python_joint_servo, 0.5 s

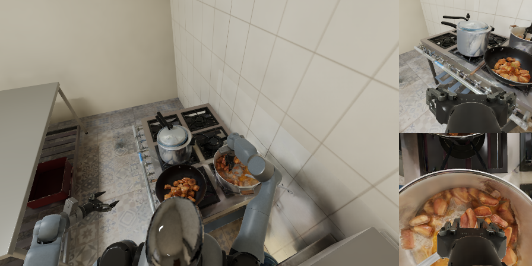R joints -132 -72 66 54 44 7 -65, 628 -226 96, -1 0 -100, 92 39 -1, 41. L joints 130 -52 -110 -123 -51 34 52, 297 440 235, 74 -33 -59, -40 -92 0, 103. Camera -97 -58 1174, 70 4 -71, 8 -100 2
right.servo_j([-2.298, -1.251, 1.146, 0.935, 0.766, 0.116, -1.132])
right.gripper.move(0.041)
left.servo_j([2.276, -0.899, -1.915, -2.150, -0.896, 0.600, 0.903])
left.gripper.move(0.103)

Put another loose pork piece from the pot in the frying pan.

right.servo_j([-2.087, -1.238, 1.225, 1.146, 0.821, 0.037, -1.146])
right.gripper.move(0.035)
